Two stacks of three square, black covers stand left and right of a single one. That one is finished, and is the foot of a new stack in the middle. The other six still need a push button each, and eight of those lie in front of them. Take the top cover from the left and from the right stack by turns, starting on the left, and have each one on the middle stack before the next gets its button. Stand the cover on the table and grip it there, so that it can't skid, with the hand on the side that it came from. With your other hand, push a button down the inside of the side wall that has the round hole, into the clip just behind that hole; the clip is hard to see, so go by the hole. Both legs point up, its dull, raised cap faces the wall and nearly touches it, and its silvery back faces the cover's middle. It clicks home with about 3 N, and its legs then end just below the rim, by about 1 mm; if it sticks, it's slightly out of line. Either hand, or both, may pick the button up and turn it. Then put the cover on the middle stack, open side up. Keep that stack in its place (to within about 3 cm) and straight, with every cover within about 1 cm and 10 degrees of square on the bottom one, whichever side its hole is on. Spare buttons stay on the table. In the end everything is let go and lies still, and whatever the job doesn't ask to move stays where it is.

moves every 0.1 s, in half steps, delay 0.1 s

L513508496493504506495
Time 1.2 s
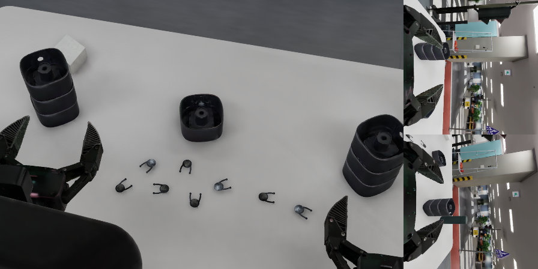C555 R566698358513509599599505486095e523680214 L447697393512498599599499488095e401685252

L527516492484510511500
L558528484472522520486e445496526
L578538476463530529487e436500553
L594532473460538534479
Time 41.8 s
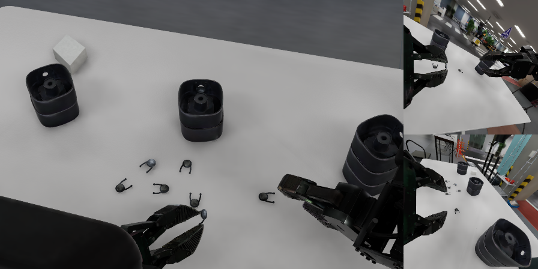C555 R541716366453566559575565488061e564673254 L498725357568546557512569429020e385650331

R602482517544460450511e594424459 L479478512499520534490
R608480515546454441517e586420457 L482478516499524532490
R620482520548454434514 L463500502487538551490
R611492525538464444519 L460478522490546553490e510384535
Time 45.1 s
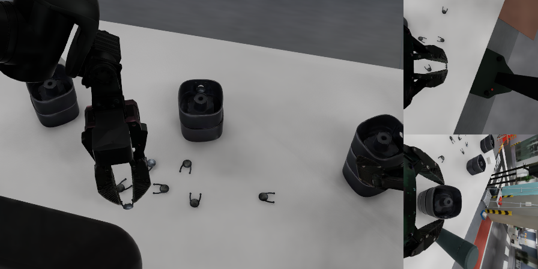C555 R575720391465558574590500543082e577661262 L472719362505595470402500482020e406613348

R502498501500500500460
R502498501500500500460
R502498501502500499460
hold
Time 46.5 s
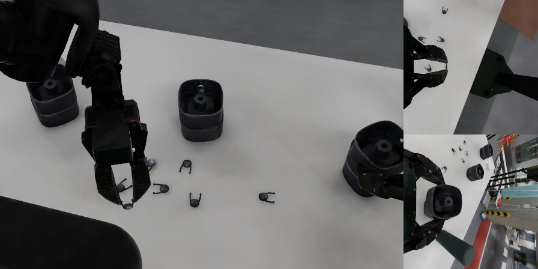C555 R568714378462559571588499548082e581658251 L472719362505595470402500482020e406613348

R392532448492454492490
R377534462492448492490
R377530468492446494490
R374530473495446497490
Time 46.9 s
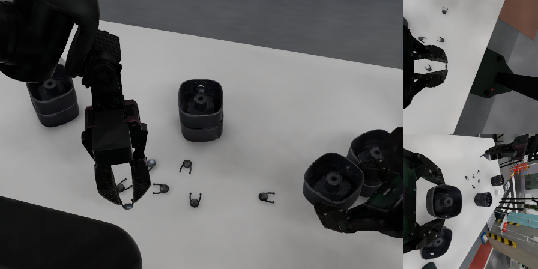C555 R548720369445565553568499573082e582657251 L472719362505595470402500482020e406613348

R374532473498446499490
R375534471498446501490
R376532473499446502490
R378532472500446506490
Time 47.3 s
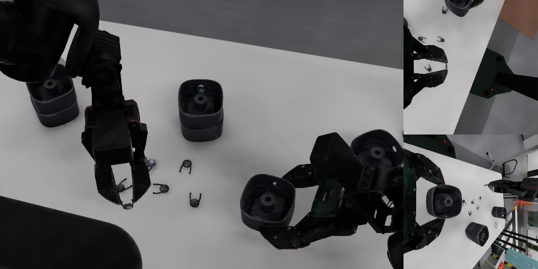C555 R518728361428566522529501596082e574662264 L472719362505595470402500482020e406613348

R378532472500446508490
R382536473501448510490e420532577 L510500497
R385534474501452512490e408526580 L518502497
R409536478501466510490 L535506492
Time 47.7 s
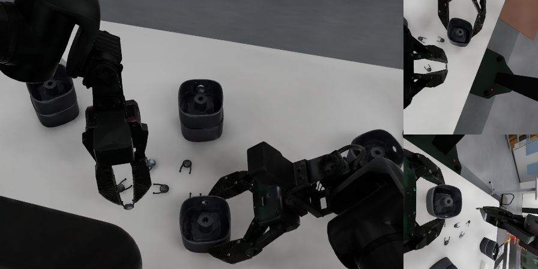C555 R493734354420560493491500600082e561667278 L473719362505595470402500482020e408613348

R434536479500478506490 L547508491
R465528485499490502490 L555510489
R481520491 L555510489502500501490
R495510497 L539508491
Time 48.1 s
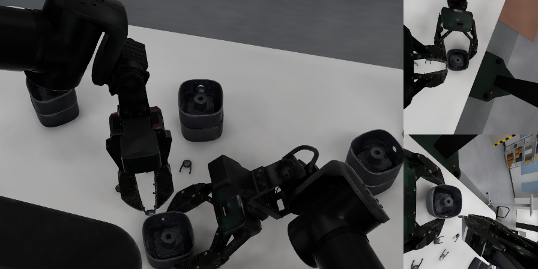C555 R484740351420558485481500598082e552669285 L483721360505596471402499482020e414616348

R498502499 L527504494e512522499
L513502501e499520498
L508500498
hold
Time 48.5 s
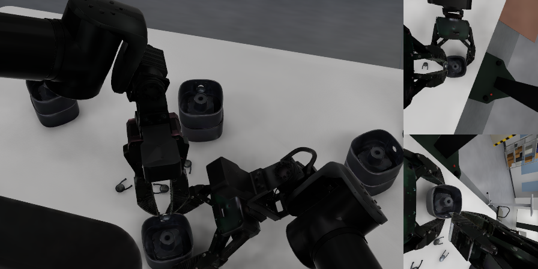C555 R484740351420558485481500598082e551669285 L487722359505595471402499482020e416618348

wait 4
R500502500
R500504500
R500506500
R498506501
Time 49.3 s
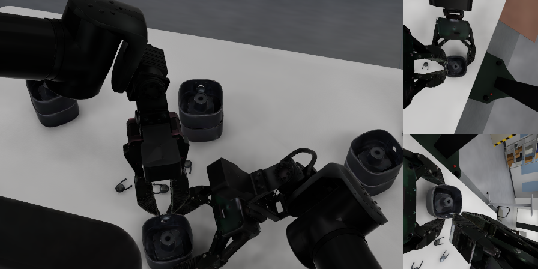C555 R484741351420557485481500598082e551670285 L487722359504596471402499482020e416618348

R498506501
R498506501
R500506500
R501506502
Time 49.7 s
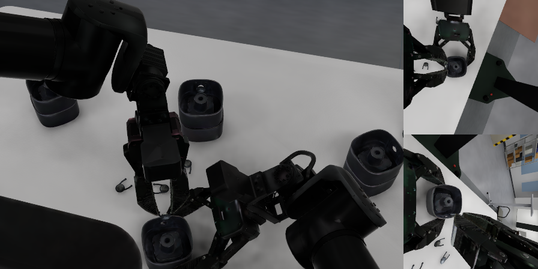C555 R483742351420557485481500598082e550670285 L487722359504596471402499482020e416618348

R500500500
hold
hold
hold
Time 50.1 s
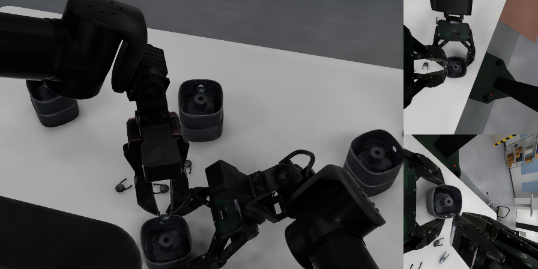C555 R483742351420557485481499598082e550670285 L487722359504596471402499482020e416618348

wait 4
R500502500 L498506501
R500504500 L496514501500498500490
L497518497
L495520497500498500490
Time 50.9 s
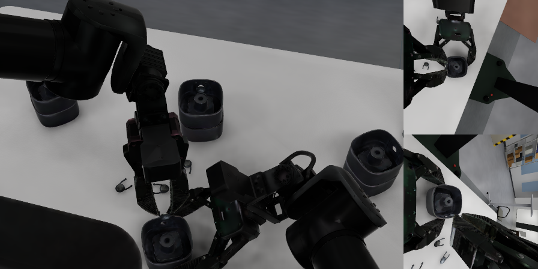C555 R483742351420557485481499598082e550670285 L486723359505596471402499481020e416619348

L496520499
L496520499e493524498
L498522501504500501490e493520498
L502520499506498500490
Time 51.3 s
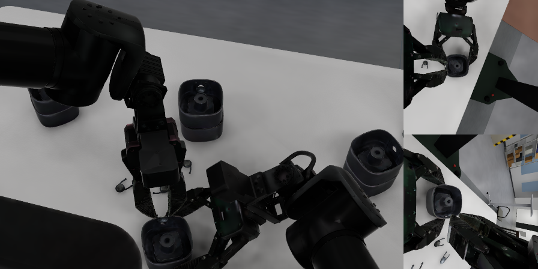C555 R483742351420557485481499598082e550670285 L485727360505596473402499481020e416621347

L501518498515500502490
L499518496522500504490
L496510495516502504490
L497510497511502503490
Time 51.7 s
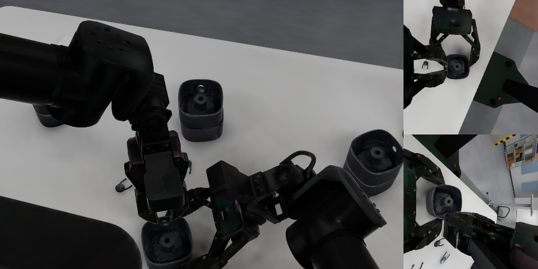C555 R483742351419557485481499598082e550670285 L486730360503599484402500480020e415621347

L499512498513500503490e494508500
L499510498509500502490e491512498
L497512497
L495516495
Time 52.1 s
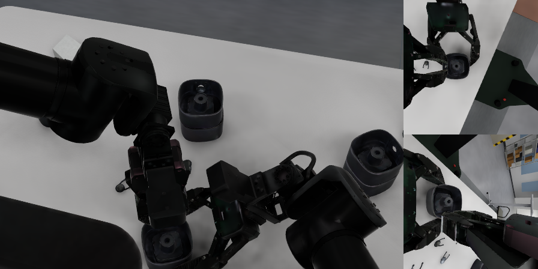C555 R483742351419557485481500598082e550669285 L486731359502599490402500480020e414621347

Re502494508 L495516495
Re504494507 L495514495
L495512495
L495512495
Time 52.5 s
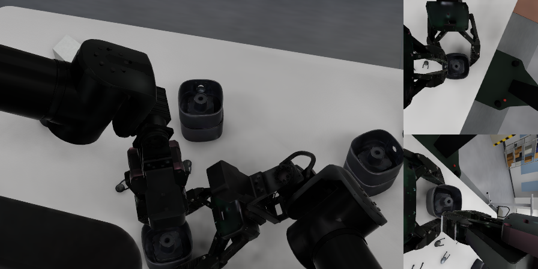C555 R483742351419557485481500598082e551669286 L486732359502599490402500480020e414621347

L495512495
L495510495
L495510497
L495510497
L495510495
L497506497501500502505
L498504499
L498504499500500500514
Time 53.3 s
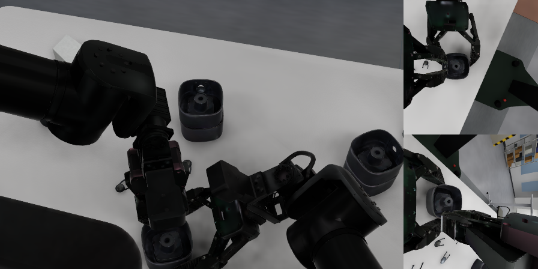C555 R483742351419557485481500598082e551669286 L486732359502599490402500480020e414622347

L498504499500502500507
L498504501500500500505
L497504503
L497504503
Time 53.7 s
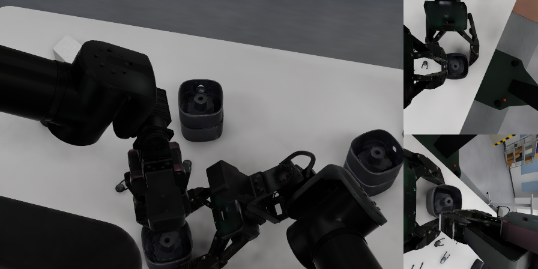C555 R483742351419557485481500598082e551669286 L486732359502599490402500481026e413621347

L497504503
L495488505
L493474506
L481454514501490498500
L474442518500482494500
R501490504 L473460528500458485500e419496492
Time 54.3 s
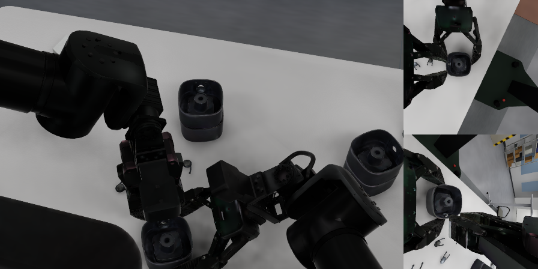C555 R483742351419557485481500598082e552669285 L482725362504599491404501473026e406619347

R503476510500504500490 L477484536502436479500e411518486
R510452541501524498490 L478508531499422475500
R513436567501540496490 L485514529499418473500
R519426588501556496490 L486514531498414471500
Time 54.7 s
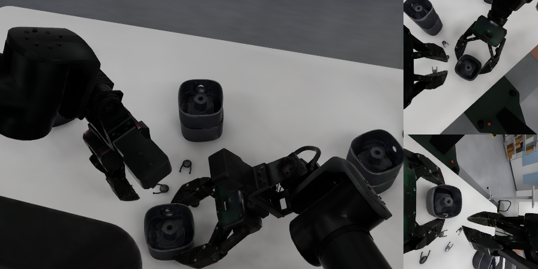C555 R486735359420560498498501600082e557668281 L477724372524597501434517427026e392623344

R519426603503568495490 L486514531496414472500
R521426604504570499490 L486516533493414475500
R517424605504570505490 L489516534490414474500
R520438607504572507490 L488516539490412472500e483596455
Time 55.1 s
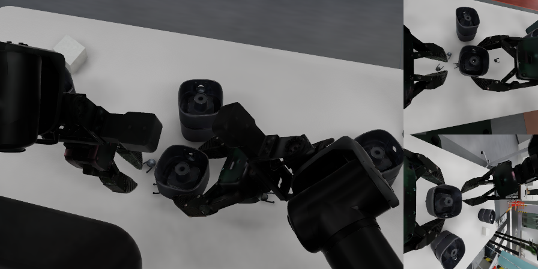C555 R492722383432562540550499587082e558670276 L473727380536592519496522402026e384636338

R515448606504572507490 L483518542488410472500e492602450
R515472604499574504490 L484520538484414471500
R515486604499576502490 L486520539482418472500
R513496598501572504490 L488516532486440479500
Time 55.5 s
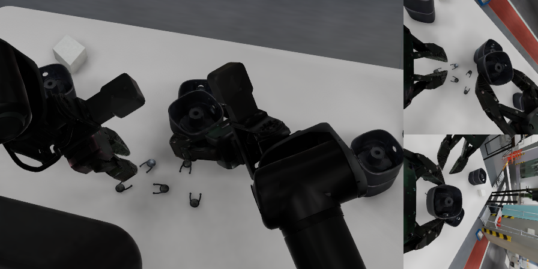C555 R499716406465561571589498546082e543675280 L469730390535587534558508419026e383651330

R512502592504568507490 L493512521489462484500
R508506566502550506490e451484541 L501504510493482491500
R502500545501532504490 L503500503497494497500
R507494525504514499490 L506496500
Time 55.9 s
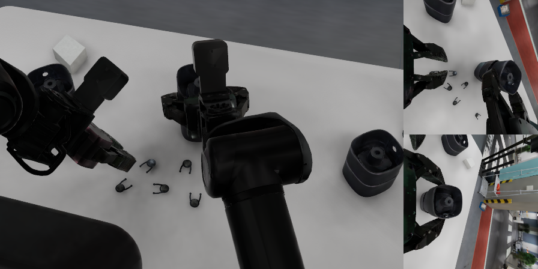C555 R502717420493559581600500508082e528675286 L468732392535587535571500430026e384657326

R496496507 L504496499
R496498501 L504498499
L504498499
L504498499
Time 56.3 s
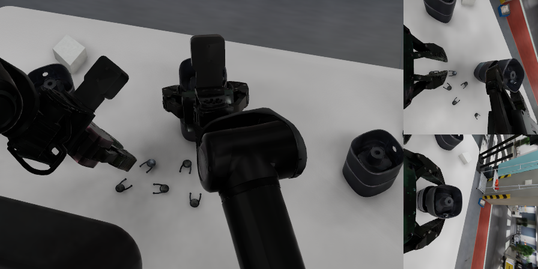C555 R502717421494558581600499508082e528674288 L468732392535587535571500430026e384657326

L504498499
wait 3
R499506498
R498510494
R500514492
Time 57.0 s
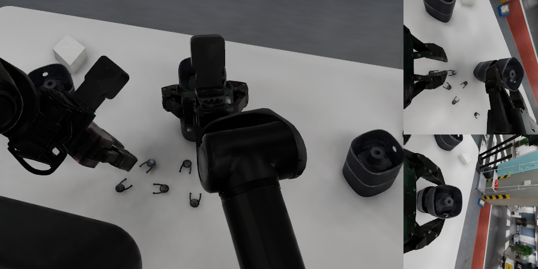C555 R501718421494558582600500508082e529674288 L468732392535587535571500430026e384657326

R500512494e527496501
R500512494e534494503
R505510496
R499506498
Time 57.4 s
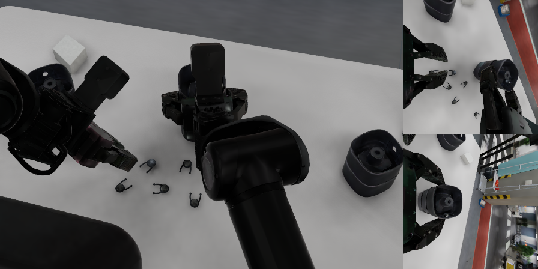C555 R501720420493558581600500508082e532674288 L468732392535587536571500430026e384657326

R500504500
R502506499e525490507
R502508499e530488510
R506508500
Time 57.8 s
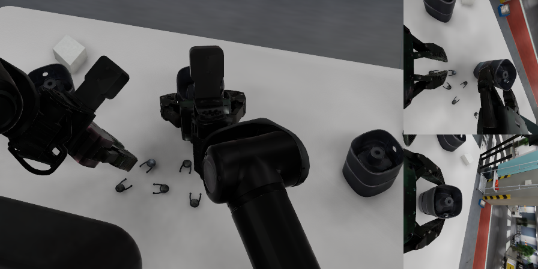C555 R501721420493557582600501508082e535673288 L468732392535587536571500430026e384657326

R502510499
R500500500
R500500500500500500490
hold
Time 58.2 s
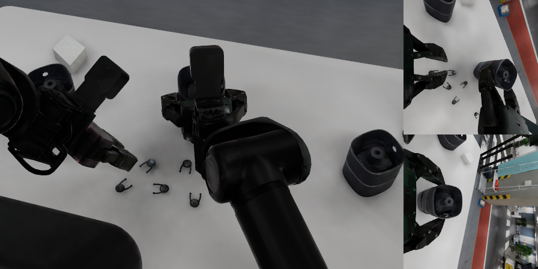C555 R501721420493557582600500508082e536672289 L468732392535587536571500430026e384657326

hold
hold
hold
R502502499500500500514 L506502500
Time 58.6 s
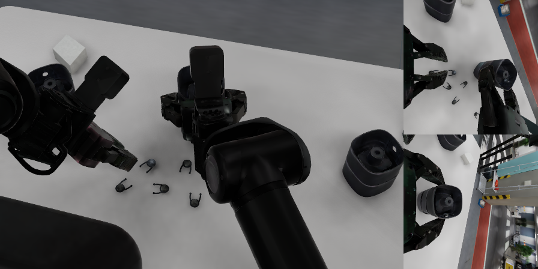C555 R501721420493557582600500508082e536672288 L468732392535587536571500430026e384657326

R500502500500500500513 L514504498
R501492489500500500511 L526508497
R502482479500500500507e531498491 L534512497
R505468457e547502474 L528510496
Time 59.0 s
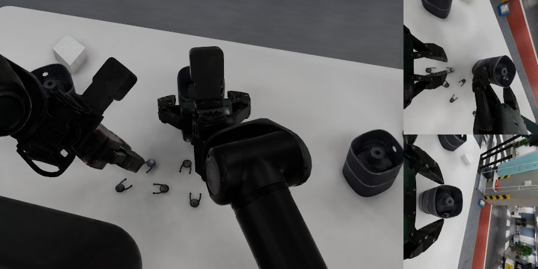C555 R501720417493557582600501508094e539673286 L474733391536587535571499430026e387658327

R506456440503496495500 L518506499
R501464416507486490492 L505502503
R508478402512480482492
R511500385515472473481 L497500505
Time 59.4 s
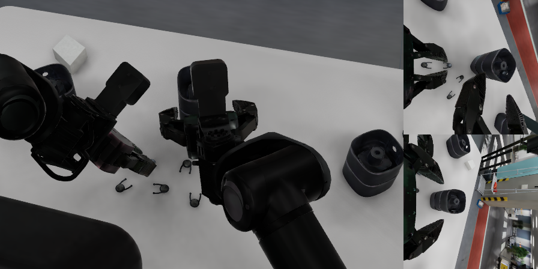C555 R504712403492554584599492515090e552673275 L476734391536587535571499430026e390659327

R506510374518466470484 L497500505
R506518367520464467476 L497500503
R504520366519464465483
R504522366521466465477
